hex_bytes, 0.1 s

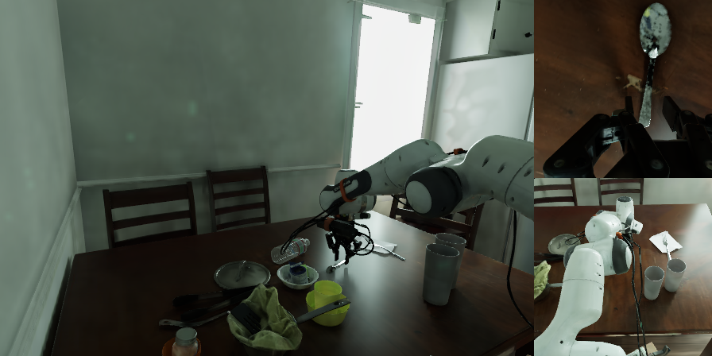R 298 543 1090, 2 100 2, -77 0 64, 39. Camera 563, 1 21 98, 100 -3 0

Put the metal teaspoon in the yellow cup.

8017FC821800800800911
